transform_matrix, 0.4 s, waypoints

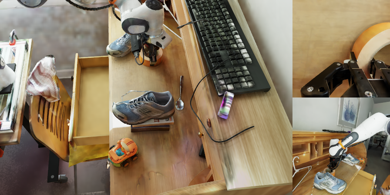R 720 39 162, -1 0 -100, 4 100 0, 23. Camera 582 -834 1171, 7 55 -83, 99 -12 0
matrix: -0.999 0.035 -0.007 0.720 0.035 0.999 0.003 0.039 0.007 0.002 -1.000 0.162; gripper: 0.023

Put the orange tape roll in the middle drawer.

matrix: -0.999 0.036 -0.006 0.726 0.036 0.999 0.002 0.039 0.006 0.002 -1.000 0.214; gripper: 0.000
